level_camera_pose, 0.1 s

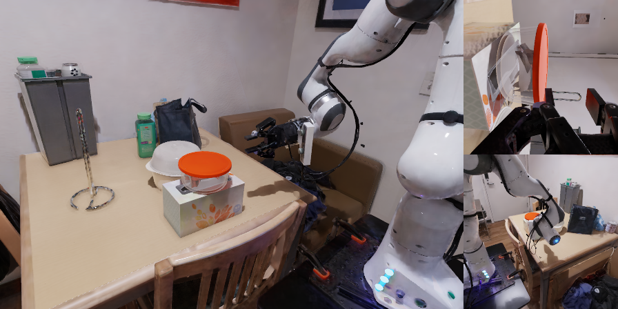R 75 312 751, -89 14 -44, -13 -99 -6, 41. Camera 545, 3 42 91, 100 -7 0
R519578438411514456487401494041

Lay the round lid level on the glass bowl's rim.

done
